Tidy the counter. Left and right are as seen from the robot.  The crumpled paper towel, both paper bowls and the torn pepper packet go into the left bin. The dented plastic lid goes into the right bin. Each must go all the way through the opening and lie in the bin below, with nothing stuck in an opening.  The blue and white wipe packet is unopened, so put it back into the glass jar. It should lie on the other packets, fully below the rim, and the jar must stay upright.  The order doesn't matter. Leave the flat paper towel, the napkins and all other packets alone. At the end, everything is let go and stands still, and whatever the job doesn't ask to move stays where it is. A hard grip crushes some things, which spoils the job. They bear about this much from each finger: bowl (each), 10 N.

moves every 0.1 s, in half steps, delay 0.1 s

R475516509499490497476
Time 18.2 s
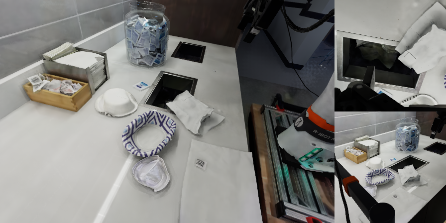C542 R557540373482598509488507401089e680470322

R449532518497480496476
R410554530497466494479
R383570543496456491488
R362578552498450487500
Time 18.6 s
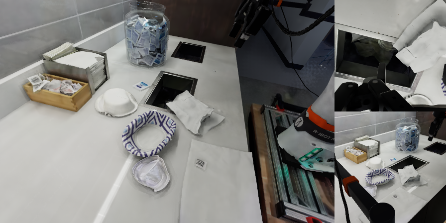C542 R551544374481598507497506400065e674465326

R351582559499448486500
R346584564500446484500
R343586564500446484500
R341584565501446487500
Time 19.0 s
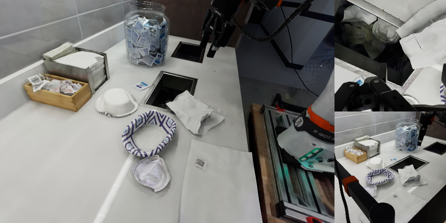C542 R534556380485599501523505403064e650454339

R339584564500446488500
R337584563501446489500
R338584562501446489500
R338584562504446489500
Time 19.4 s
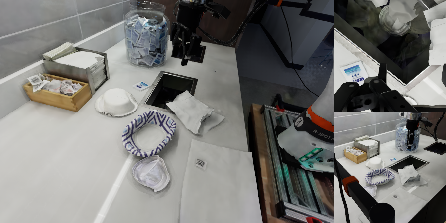C542 R514568387492600498548502412064e619453346

R338584562503446490500
R344586560503446490500
R349588554503448490500
R386588540500462491500
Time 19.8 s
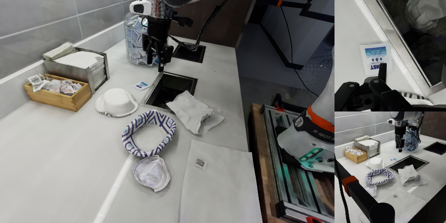C542 R494581395497600499569502428064e593461349

R420586529499474493500
R454558518497486496500
R474526511496492500500
R480498507496496503500
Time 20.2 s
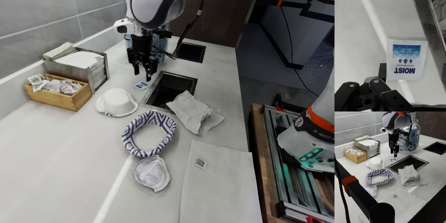C542 R484595399502600501577499437064e577472351

R484486505495496504500
R486484501
R489486499
R494490499
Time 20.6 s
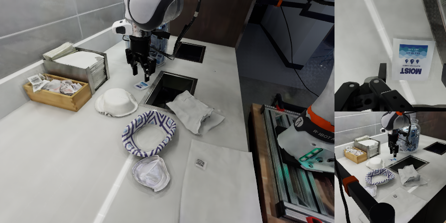C542 R482595400501600500578500438064e576473352

R499494497
R502496496
R502498496
hold
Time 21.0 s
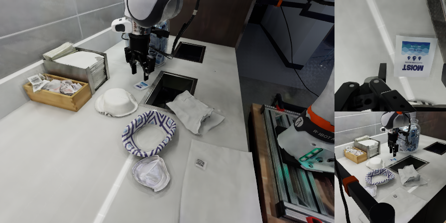C542 R481594400500600499579499438064e576473352

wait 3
R504520493501506498500
R505542487501512498500
R505560487503512499500
R504574489503512499500
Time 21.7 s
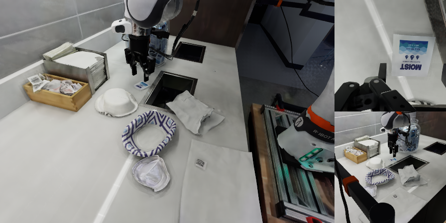C542 R482595398501600498578498437064e576473352

R500564496504508502500
R497548501505506503500
R494532503504506505500
R493522505504506505500
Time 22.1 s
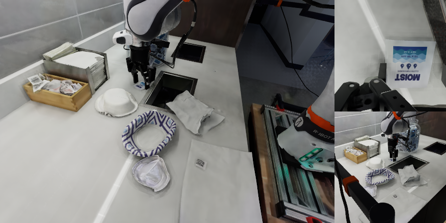C542 R483603397503600497577496436064e573476353

R494518503504506505500
R494518503504506505500
R495518504504506505500
R495518504504506505500
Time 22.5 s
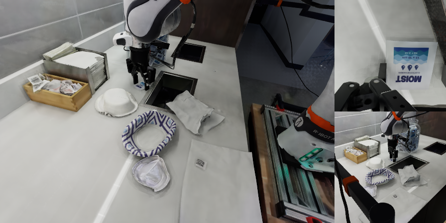C542 R483604397502600497577496436064e573476353

R495516504505504503500
R495514504505504503500
R495514504505504503500
R495514504505504503500
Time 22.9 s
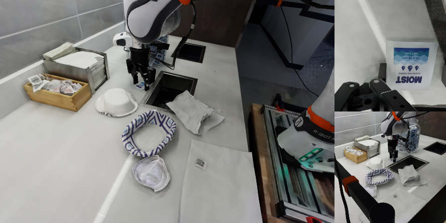C542 R483604397502600497576497436064e573477353

R497512505505504503500
R501512503
R502512501
R504512502
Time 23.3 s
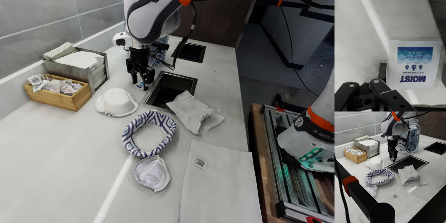C542 R482604397501600498575498434064e572477353

R504512502
R504512500
R504512500
R504512500
R504506500503500499480
R504500500503500499480
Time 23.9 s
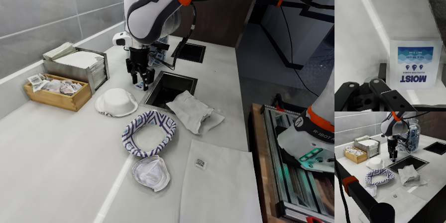C542 R482604397500600498575499434063e572477353

R504498500503500499483
R511496497501500498493
R511496497501500498494
R511496497501498498494
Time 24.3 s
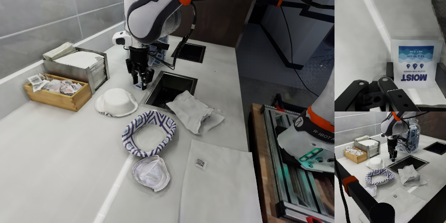C542 R481604398499600499575500434050e573476353

R511496497
R511496497
R511496497
R511496497
R511496497
R508496498
R508496498
R505496498
R504496502
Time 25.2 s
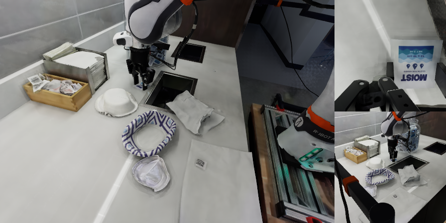C542 R482604397500600499575499434050e573476352

R501496503
R498496504
R498496504
R498496504
R498496504
R497496501
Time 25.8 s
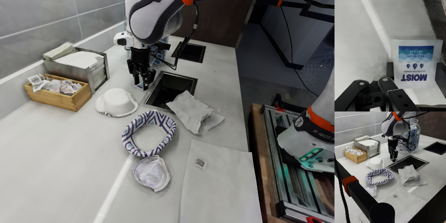C542 R483604397500600499575499434050e573476352

R497496501
R496496500
R496498500
R497498501
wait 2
R497468501
R498434499
R510390508497510501490
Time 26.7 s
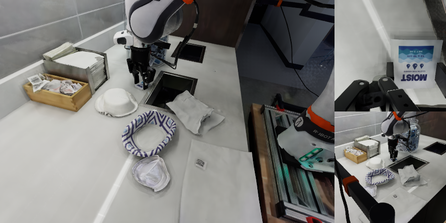C542 R482602398500600499576500435050e574475352

R521358516494518503490
R544350536488536509490
R563354551484550516490
R580366562481562522490
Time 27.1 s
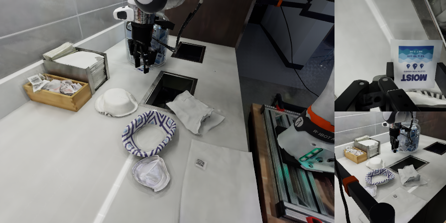C542 R484583402497600498569501427050e583468352

R590378561478566527490
R591384559479570530490
R588386555481572531490
R577388563483574534490
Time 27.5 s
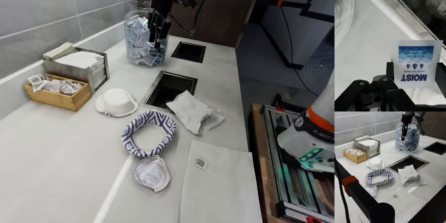C542 R495563415484598494541502409050e598459353

R568388572489576537490
R553394586494580540490
R544400598496582541490
R523408608501582539490
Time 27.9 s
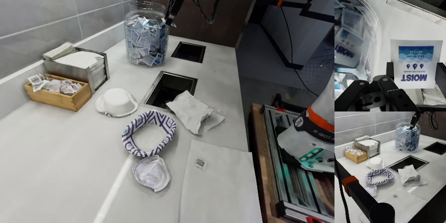C542 R506545429466594500504502400050e613454352

R505416619504580539490
R467436619505568532490
R436454616504554525490
R401476605503536515490
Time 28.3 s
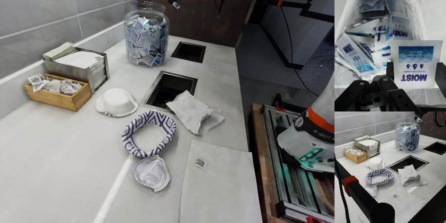C542 R508531446453587517466501406050e618453351

R375492602502522508490
R362516597503514504490
R358534593502508501490
R379558575
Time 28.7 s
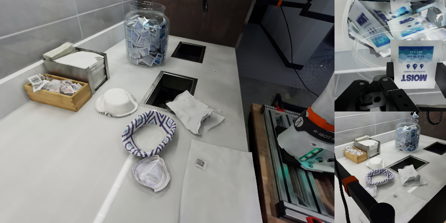C542 R494527457451584524456500410050e607457356

R402574562
R428580547
R444578540
R454574534
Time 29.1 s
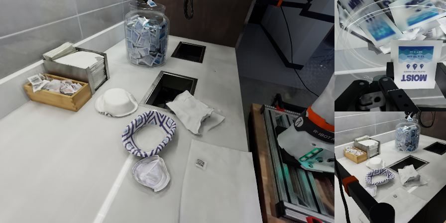C542 R482537464453585525454501411050e593464361

R457570533
R464550528
R473532524502498505490
R478516520502498505514
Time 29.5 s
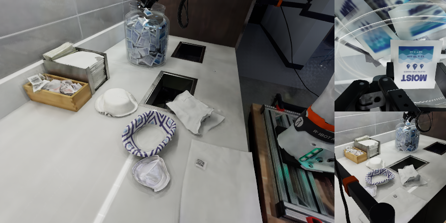C542 R479546466454585524454500411050e587468364

R481506517503498506509
R482506515503498506509
R483508514502498505500
R487510511
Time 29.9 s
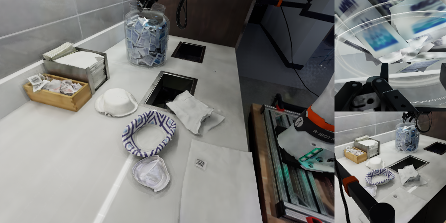C542 R478546467452584525454500411060e586469365

R491510511
R494506506
R496502503
hold
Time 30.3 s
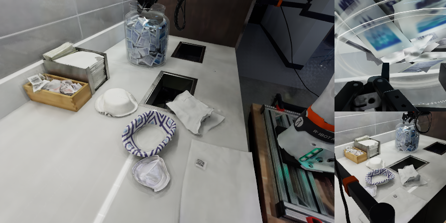C542 R477548468451584525454500411059e585470366

R499496497
R502496496
R504498497
R504500497
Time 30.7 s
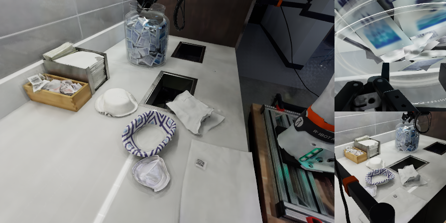C542 R476547468451584525454500411059e585470366

R504500497
R504500497
R504500497
R504500497
R504500497
R504500497
R504500497
R504500497
R504500497
R504500497
R504500497
R505500496
R515472490
R527446485
R543422476
R558408466
R590424445495500488500
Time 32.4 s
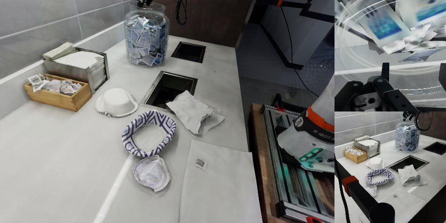C542 R478540468450583525455500411059e589467365

R617446428492500482500
R644472413487502477500
R660486405487502474500
R654502386485492473500
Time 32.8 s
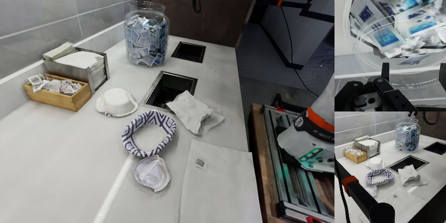C542 R493531461456587522455500411059e601459359

R642512371486484472500
R584532352489464474500
R534548343493446476500
R478564344495430479500
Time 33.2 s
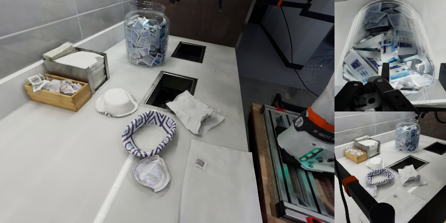C542 R511533443467594511466499406059e616453352

R448574355499424481500
R429576367502422483500
R421576374504420484500
R417578381504420484500
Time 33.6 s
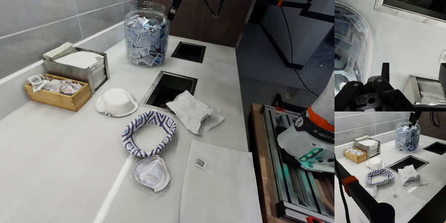C542 R505543418474596498503499400059e616453349

R413578384504420484500
R409576388506420485500
R403574390508420486500
R399572389509422489500
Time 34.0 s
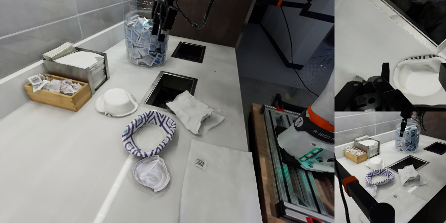C542 R495555397483598491544499410059e607455348

R399574389509422487500
R401574390511420488500
R399574394514420487500
R398576396516420491500
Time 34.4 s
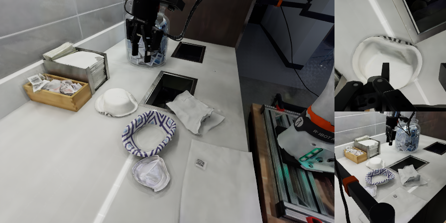C542 R483566376492599489576499435059e595459347

R398576396518420492500
R398582398518420492500
R397586400517422494500
R418592434514444496500
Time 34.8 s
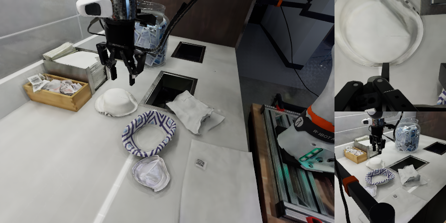C542 R472576357499600494596499471059e583466343

R438598468511464497500
R454572500507482499500
R464542516507492504500
R467516518506496506500
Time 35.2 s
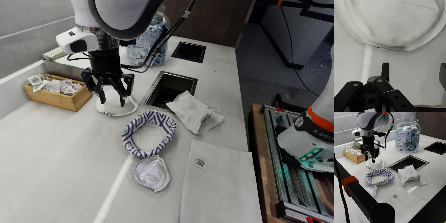C542 R467589349503600497599497489059e574473341

R471502516506498506500
R472500514504498505500
R474502513505498503500
R480506512
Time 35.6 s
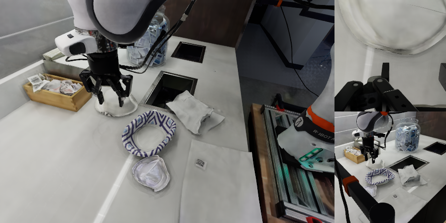C542 R465589350502600498599498490059e573474341

R484510507
R491510504
R495506502
hold
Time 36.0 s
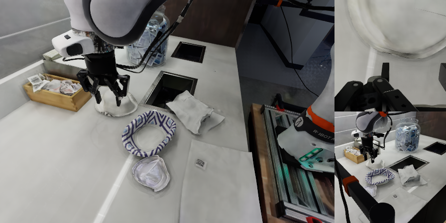C542 R463590351501600500600499491059e572476342

hold
R503496499
R503496499
R504496500
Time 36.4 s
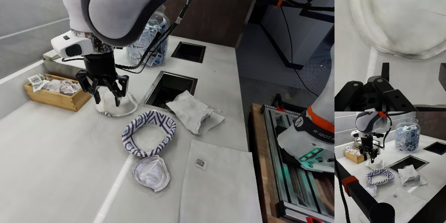C542 R462591351501600500600499491059e571476342

R504496500
R505496498
R505498498
R505498498
R505498498
R505520496500504500500
R504544493500506500500
R503556504500508500500
R501560514499506502500
R498546533499516502500
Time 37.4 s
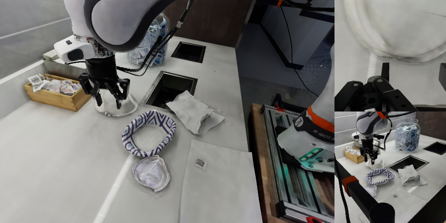C542 R463594351501600500599499488059e570477342

R494530549499526502500
R490516560499542502500
R486508563497552501500
R482508558496560503500
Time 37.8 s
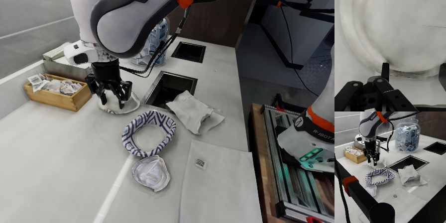C542 R463598359501600501597499474059e569479343

R482510554495562502500
R487512548495564502500
R488512546496564500500
R494512545496564500500
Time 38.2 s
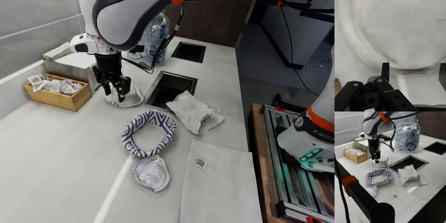C542 R463597369500600501584500446059e568480345

R496512544496564500500
R504510543496564500500
R511510543496564500500
R518510542496564500500
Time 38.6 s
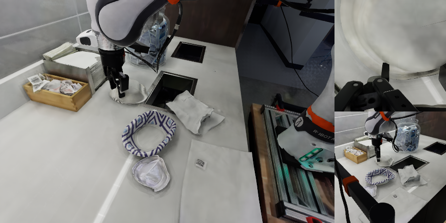C542 R463598377500600501562501422059e568480346

R528510541496564500500
R543512538496564500500
R556510535496564500500
R572506531496562500500
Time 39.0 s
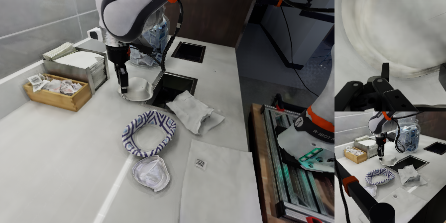C542 R467598385500600501534501406059e568480347

R587500525496562503500
R593496513496554503500
R597494503496546503500
R593494492495538504500
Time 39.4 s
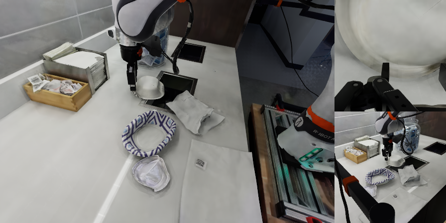C542 R477600392501600501505501400059e572476348

R589494487495532504500
R588496482495526504500
R586496481495524504500
R584494480496520503500
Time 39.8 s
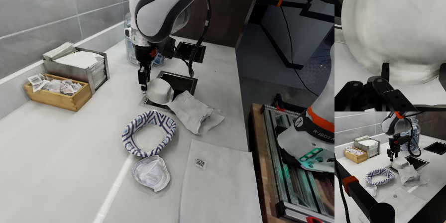C542 R489599393501600501489501401059e578470347

R582494479496518503500
R559494480498512504500
R539494483498508504500
R521494487
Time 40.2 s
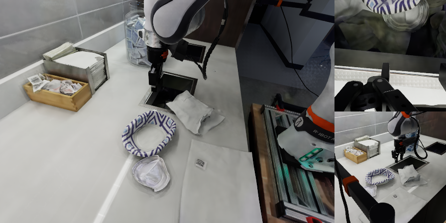C542 R499599392501600500481500402059e584466346

R510494490
R507496492
R506496494
R505498496
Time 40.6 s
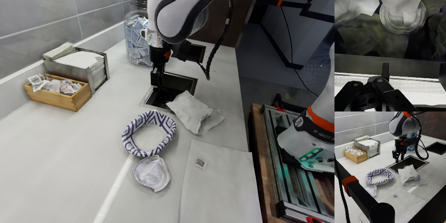C542 R500599391500600500480500402059e585465346

R504498497
hold
hold
hold
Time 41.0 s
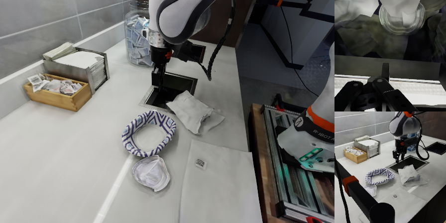C542 R501599390500600500480500402059e586464346

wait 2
R498466499
R498432499
R503392479500490500485
R510362457499478497485
